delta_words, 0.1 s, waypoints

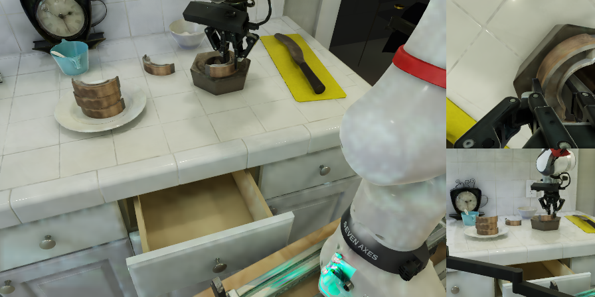R 28 429 772, 6 100 8, -88 2 47, 27. Camera 714, 1 69 73, 100 -1 0

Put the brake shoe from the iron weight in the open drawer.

R left 4 up 26 near 8 tipaway 0 close 27
